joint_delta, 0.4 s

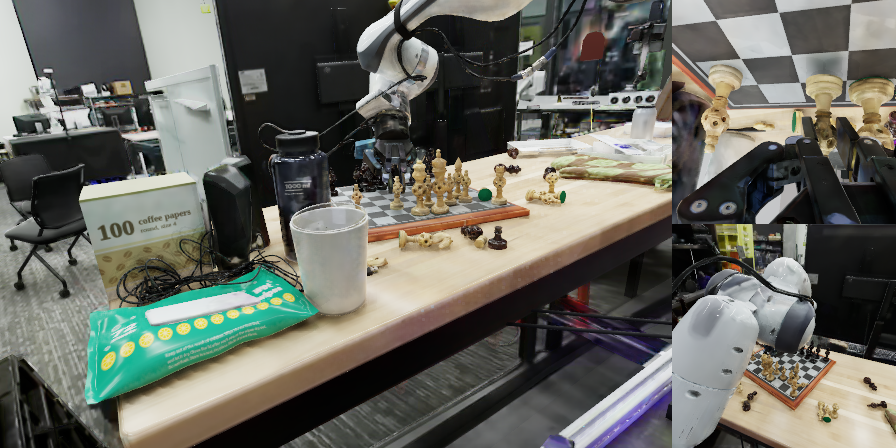R joints -22 39 25 -83 12 80 -151, 540 79 75, -60 43 -67, -51 -85 -9, 21. Camera -70 576 275, 82 -47 -33, -52 -85 -8

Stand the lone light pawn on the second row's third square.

R500517503522498486494479
